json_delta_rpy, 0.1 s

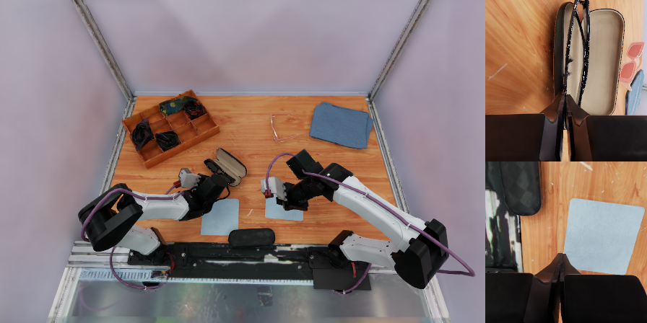R 132 -126 125, -4 53 -84, 100 6 -1, 0. L 271 108 47, 84 1 -55, 50 -40 77, 3. Camera -183 -6 952, 51 3 -86, 2 -100 -2

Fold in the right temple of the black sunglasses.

{"left": {"position": {"x": 1.4, "y": -1.3, "z": -2.3}, "rotation": {"roll": -0.2, "pitch": 0.0, "yaw": 0.0}, "grip": 0.00}}
